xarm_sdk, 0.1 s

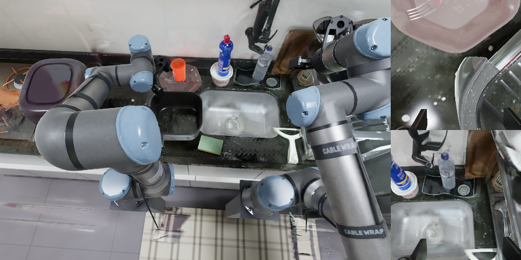R 374 -346 427, 49 -1 -87, -2 -100 0, 88. L 449 223 118, 0 0 -100, -67 -74 0, 87. Camera -125 -11 1005, 40 2 -91, 6 -100 0
right.set_servo_cartesian([374.2, -346.4, 426.9, 180.0, -29.1, -0.9])
right.set_gripper_position(850)
left.set_servo_cartesian([448.5, 223.4, 117.7, -180.0, 0.3, -42.3])
left.set_gripper_position(844)

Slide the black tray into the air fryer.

left.set_servo_cartesian([446.8, 222.5, 105.3, -180.1, 0.2, -42.3])
